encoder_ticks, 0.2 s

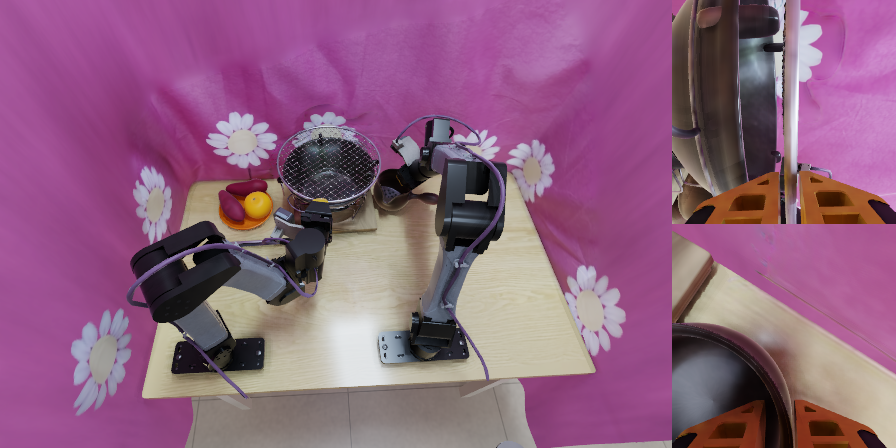R joints -9 110 74 -25 -16 -38, 457 -252 76, 50 21 -84, 52 -85 11, 10. L joints -58 91 24 64 -48 -92, 295 -10 176, 99 -16 -4, 4 -1 100, 5. Camera -199 -13 848, 54 -4 -84, -5 -100 1
1948,3297,2887,1762,1863,1618,10,1387,3084,2320,2771,1496,997,5

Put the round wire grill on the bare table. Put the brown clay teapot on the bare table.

1911,3260,2894,1710,1845,1582,0,1387,3084,2320,2771,1496,997,0
